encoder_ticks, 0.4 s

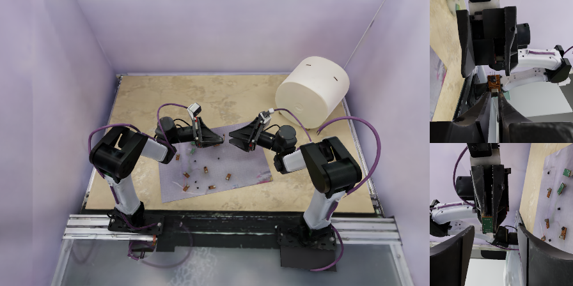R joints 21 106 33 73 -49 86, 306 -29 163, 35 94 1, 8 -2 -100, 53. L joints -21 106 36 74 56 -85, 288 19 173, 21 -98 3, -14 1 99, 7. Camera -139 -23 915, 48 7 -87, 8 -100 -3
2282,3249,2429,2881,1491,3022,53,1806,3253,2458,2893,2690,1081,7

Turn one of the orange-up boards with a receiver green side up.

2309,3256,2441,2909,1505,3016,54,1800,3259,2448,2914,2670,1079,0
